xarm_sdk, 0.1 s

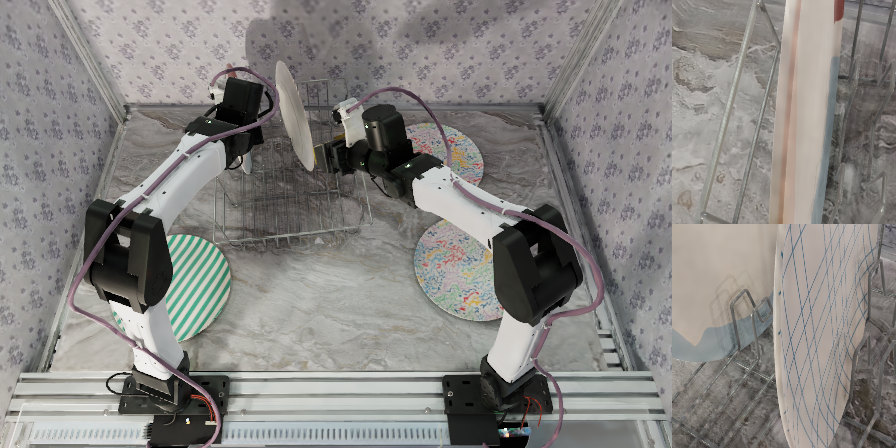R 435 13 217, 63 64 -45, 63 -75 -19, 44. L 493 214 206, 73 24 -64, 29 -96 -4, 14. Camera -171 3 931, 51 0 -86, 0 -100 0
right.set_servo_cartesian([434.9, 12.6, 216.7, -156.8, -60.7, 19.3])
right.set_gripper_position(404)
left.set_servo_cartesian([493.4, 213.9, 205.6, -176.6, -50.2, 14.0])
left.set_gripper_position(130)

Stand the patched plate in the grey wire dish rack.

right.set_servo_cartesian([440.5, 18.3, 224.0, -160.6, -63.8, 22.0])
right.set_gripper_position(409)
left.set_servo_cartesian([482.1, 216.8, 181.2, -175.3, -45.7, 12.0])
left.set_gripper_position(351)
